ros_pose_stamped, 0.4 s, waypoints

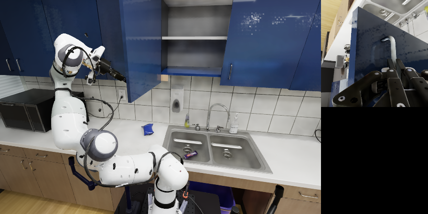R 218 254 861, 41 -69 -60, 86 52 -1, 9. Camera -556 -90 1069, 90 18 -40, 20 -98 0
pose: {position: {x: 0.2182, y: 0.2541, z: 0.8608}, orientation: {x: 0.437, y: 0.781, z: -0.225, w: 0.386}}
gripper: {position: 0.0085}

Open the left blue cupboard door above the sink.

pose: {position: {x: 0.1977, y: 0.2858, z: 0.8735}, orientation: {x: 0.437, y: 0.800, z: -0.204, w: 0.358}}
gripper: {position: 0.0510}
